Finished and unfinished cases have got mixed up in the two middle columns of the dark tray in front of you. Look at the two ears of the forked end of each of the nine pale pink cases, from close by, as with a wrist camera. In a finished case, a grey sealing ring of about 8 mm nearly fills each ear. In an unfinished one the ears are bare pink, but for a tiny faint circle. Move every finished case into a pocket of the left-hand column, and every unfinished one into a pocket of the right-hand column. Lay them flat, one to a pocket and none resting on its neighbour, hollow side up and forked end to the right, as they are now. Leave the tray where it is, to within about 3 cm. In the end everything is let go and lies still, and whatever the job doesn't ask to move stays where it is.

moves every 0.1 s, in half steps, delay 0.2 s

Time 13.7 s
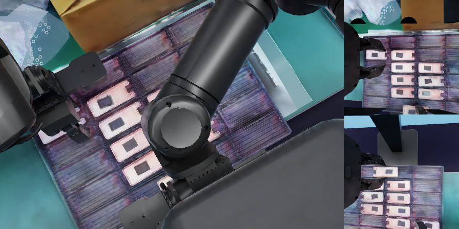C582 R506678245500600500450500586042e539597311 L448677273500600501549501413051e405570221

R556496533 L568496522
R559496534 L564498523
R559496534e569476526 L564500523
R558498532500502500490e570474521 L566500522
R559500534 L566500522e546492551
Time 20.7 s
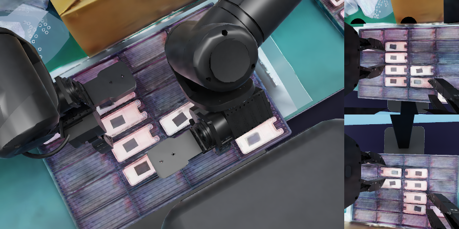C582 R516674268501600500448500585049e560586321 L459674268501600501550501413050e407568225

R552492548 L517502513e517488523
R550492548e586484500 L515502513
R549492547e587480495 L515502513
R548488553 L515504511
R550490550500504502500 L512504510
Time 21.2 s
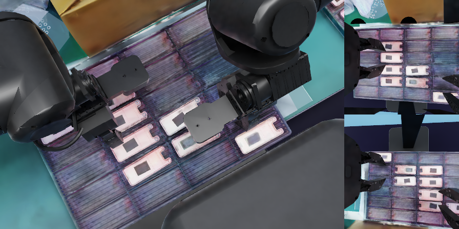C582 R529672280501600499449501586049e581585322 L464675270500600501549501413050e411567230

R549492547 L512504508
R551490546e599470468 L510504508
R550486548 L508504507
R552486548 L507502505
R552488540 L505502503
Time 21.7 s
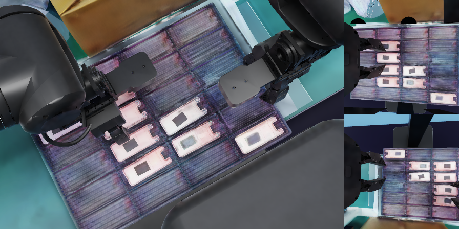C582 R542670293501600499450501587049e605582316 L467676272500600501549501413050e413568233

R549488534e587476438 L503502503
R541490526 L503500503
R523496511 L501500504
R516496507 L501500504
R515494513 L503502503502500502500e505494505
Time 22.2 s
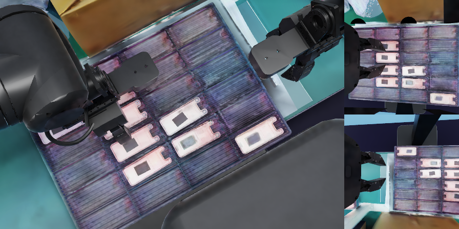C582 R552667302501600500450500587049e625578303 L467676272500600501550501413050e413568234

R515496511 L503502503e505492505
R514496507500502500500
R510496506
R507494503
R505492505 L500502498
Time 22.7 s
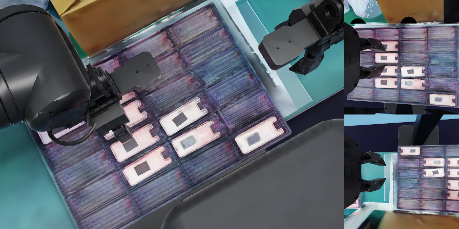C582 R556666305501600500451500587049e631580297 L468677273500600502550502413050e414567235

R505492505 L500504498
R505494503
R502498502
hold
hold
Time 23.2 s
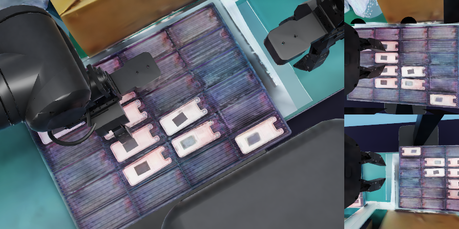C582 R557664306501600500451500587049e634581294 L468677273500600502550502413050e414568235

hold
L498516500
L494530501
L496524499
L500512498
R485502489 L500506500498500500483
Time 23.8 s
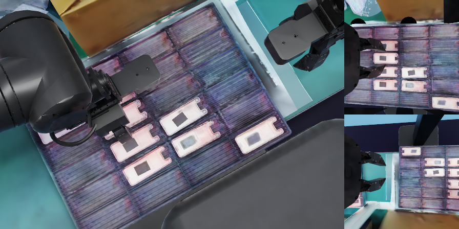C582 R557664306501600500451500587049e633580294 L467681273499600502549502413050e414569235

R472504477 L498504500498500500483
R455500473 L498500500500498500487
R446500469 L498498500500498500491
R441504464e397490580 L494488499500500500491
R435506455e385504574 L491478496500500500491
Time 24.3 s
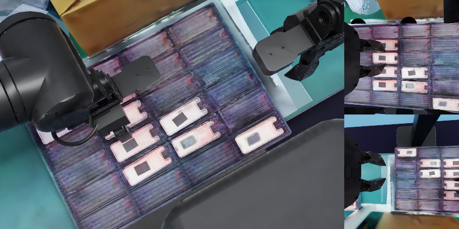C582 R552665301501600500452501587049e624577303 L467682273500600501550501413043e414570235

R432506450500496502500e382508567 L473470488
R431506448e381502555 L458470476
R436506451e387492543 L447478473
R444510459 L446488467
R451510464500496498500 L447494465
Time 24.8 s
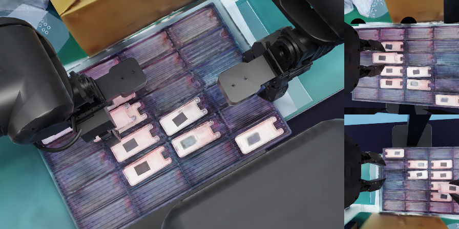C582 R538667291499600501451499587049e599575318 L461676269500600501550501413043e410567228

R453510461 L450498466500502500490
R451510462e410472508 L457500473e475508444
R453512461e410474501 L464502475e481510453
R454510467 L473504479
R453512463 L478504482
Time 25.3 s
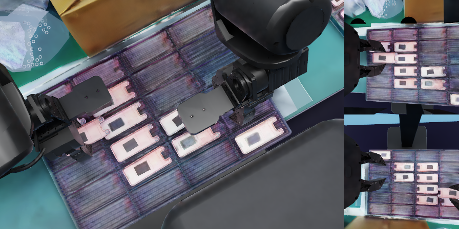C582 R524669280499600499450500586049e576572322 L448676262499600502549502413043e403566214

R451512462502496500500 L481504488
R452512459 L485504489
R452512459 L488504490
R453512461 L490504492
R453514461 L492506493
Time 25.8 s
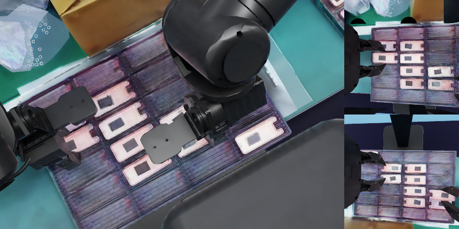C582 R510672270499600500449499586049e555571320 L442677259499600502549502413043e400567207

R452514459e438526477 L493506495
R452514459e441532474 L493508495
R454514457500496500500 L495508497
R459512464 L497504497
R467510470
